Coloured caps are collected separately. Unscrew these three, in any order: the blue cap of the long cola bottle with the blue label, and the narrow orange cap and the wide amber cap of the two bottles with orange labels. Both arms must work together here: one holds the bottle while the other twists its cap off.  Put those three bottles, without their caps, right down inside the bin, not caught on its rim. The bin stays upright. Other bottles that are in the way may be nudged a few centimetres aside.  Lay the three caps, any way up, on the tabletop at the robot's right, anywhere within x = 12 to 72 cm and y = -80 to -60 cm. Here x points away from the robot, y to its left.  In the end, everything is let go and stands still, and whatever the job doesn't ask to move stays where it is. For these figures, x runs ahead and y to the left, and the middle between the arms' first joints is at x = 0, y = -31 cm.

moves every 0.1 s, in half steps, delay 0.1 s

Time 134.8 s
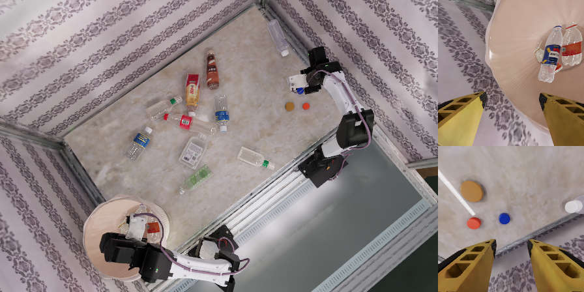C581 R593822365495598519479481596046 L417759209436576509573565479078

R502466496 L504418528521508530500
R500468496 L504424526521508530500
R500468498 L506426527522508528500
R500468498 L506424527522508528500
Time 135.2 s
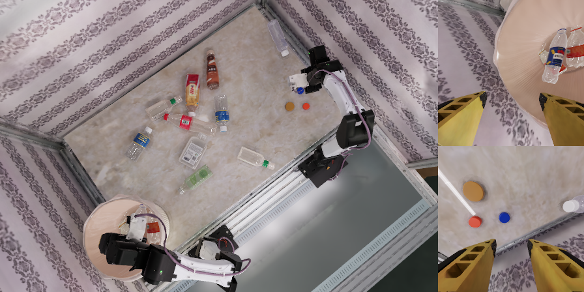C581 R593821365496598518479481596046 L418755210432572512570569480078

R500468498 L506424525522508528500
R500470498 L504428524520506528500
R500472498 L504434522518506526500
R500474498 L502438520518506524500
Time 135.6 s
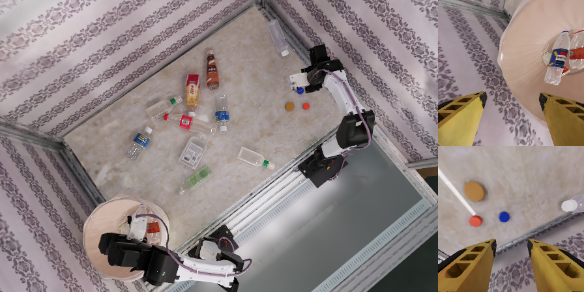C581 R593820365496598518479481596046 L418753211430570514567571481078

R500474498 L502440518518504522500
R500474498 L502440518516504521500
R500478498 L502440518516504521500
R500488498 L503450516514504519500
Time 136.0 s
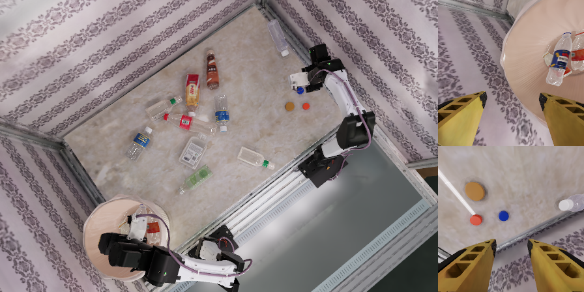C581 R593817366495598519479480596046 L418751212428568516565574482078

L503468512511504513500
L499486508505502506500
L495498506
L496502502
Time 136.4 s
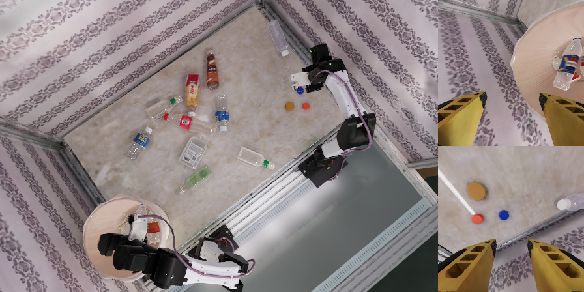C581 R593816365495598519479480596046 L419745214423561521559579485078

L496504500
L496506498
L496506498
L498504498
L496506498
L498504498
L498504500
L498504500
hold
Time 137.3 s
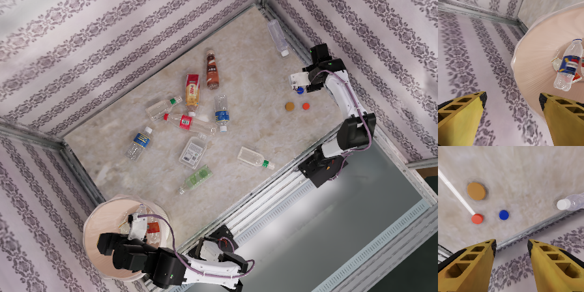C581 R593816365495598520479480596046 L418745214424561521559579485078

hold
hold
hold
hold
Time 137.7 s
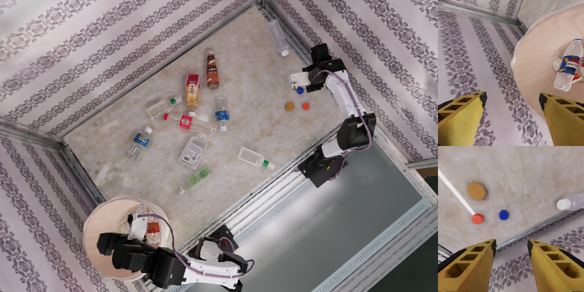C581 R593816365495598520479480596046 L418745214424561521559579485078

hold
hold
hold
hold
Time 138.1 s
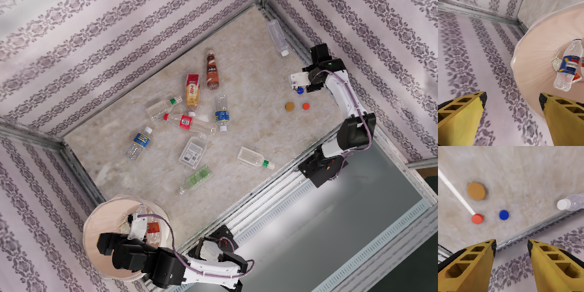C581 R593816365495598519479480596046 L418745214424561521559579485078

hold
hold
hold
hold
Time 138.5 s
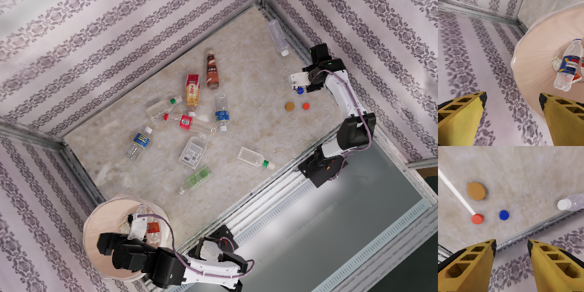C581 R593816365495598519479480596046 L418745214424561521559579485078

done
